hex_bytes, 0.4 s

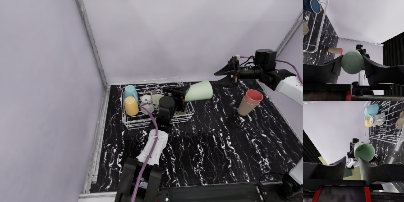R 291 483 536, -95 22 23, 19 97 -14, 45. L 157 545 502, 42 7 90, -9 -99 12, 68. Camera 836, 0 77 64, 100 0 0

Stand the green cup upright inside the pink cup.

80C7FD7F38008008007948017F280D8038057FBB2A
